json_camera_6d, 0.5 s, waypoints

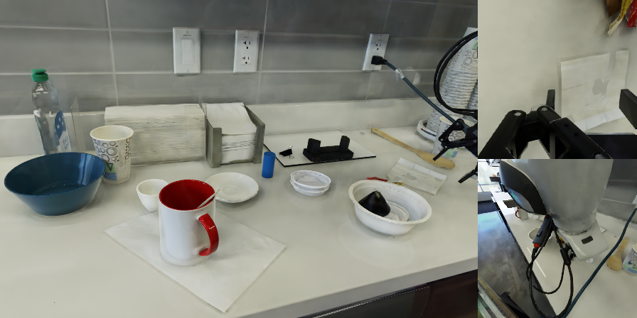R 491 22 757, -36 63 68, -61 -71 34, 64. Camera 401, 6 -89 -45
{"arm": {"position": [0.491, 0.022, 0.757], "rotation": [-0.702, 0.299, -0.646, -0.614, -0.713, 0.338], "gripper": 0.064}}

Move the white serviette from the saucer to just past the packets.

{"arm": {"position": [0.493, -0.019, 0.711], "rotation": [-0.698, 0.288, -0.656, -0.600, -0.735, 0.316], "gripper": 0.084}}
